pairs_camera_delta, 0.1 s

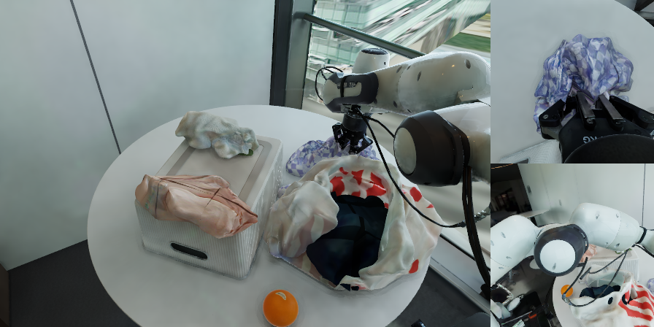R 331 -32 1060, -1 74 67, 66 51 -56, 24. Camera 706, 0 -77 -64

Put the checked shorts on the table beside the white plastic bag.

position x=+1 y=-1 z=-2 rotation rx=+0.0 ry=+0.2 rz=-0.2 grip=-24
